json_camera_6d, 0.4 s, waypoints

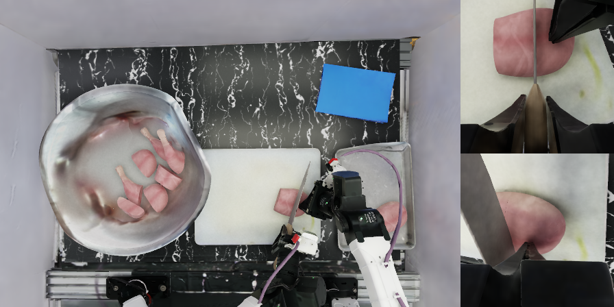R 223 155 797, -29 -10 95, 91 30 30, 0. L 173 228 784, 25 -75 61, 95 31 -1, 20. Camera 852, -1 2 -100
{"right": {"position": [0.223, 0.155, 0.797], "rotation": [0.312, -0.950, -0.005, 0.906, 0.296, 0.303], "gripper": 0.000}, "left": {"position": [0.173, 0.228, 0.784], "rotation": [0.180, -0.581, -0.793, 0.951, 0.309, -0.011], "gripper": 0.020}}

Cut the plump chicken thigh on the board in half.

{"right": {"position": [0.223, 0.156, 0.805], "rotation": [0.315, -0.949, -0.005, 0.909, 0.301, 0.287], "gripper": 0.000}, "left": {"position": [0.157, 0.242, 0.779], "rotation": [0.201, -0.592, -0.781, 0.952, 0.305, 0.015], "gripper": 0.000}}
